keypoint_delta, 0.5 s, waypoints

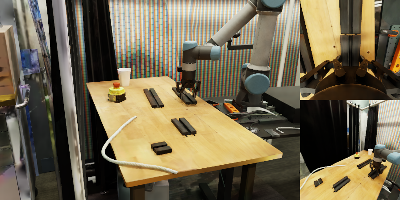R 208 504 1494, 0 100 0, 99 0 17, 60. Camera 530, 0 33 94, 100 0 0

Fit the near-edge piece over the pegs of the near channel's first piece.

R500506504539500507461500493
